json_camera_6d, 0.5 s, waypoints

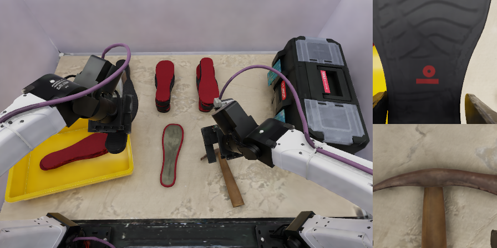R 119 82 644, -12 4 99, 97 -22 13, 90. L -195 13 594, 0 8 100, 100 2 -1, 56. Camera 694, 0 -49 -87
{"right": {"position": [0.119, 0.082, 0.644], "rotation": [-0.224, -0.975, 0.008, 0.967, -0.221, 0.128], "gripper": 0.090}, "left": {"position": [-0.195, 0.013, 0.594], "rotation": [0.019, -0.996, 0.082, 1.000, 0.019, -0.005], "gripper": 0.056}}

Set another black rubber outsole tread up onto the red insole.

{"right": {"position": [0.119, 0.081, 0.645], "rotation": [-0.224, -0.975, 0.008, 0.967, -0.221, 0.128], "gripper": 0.090}, "left": {"position": [-0.074, 0.100, 0.638], "rotation": [0.048, -0.998, 0.031, 0.999, 0.048, -0.023], "gripper": 0.016}}
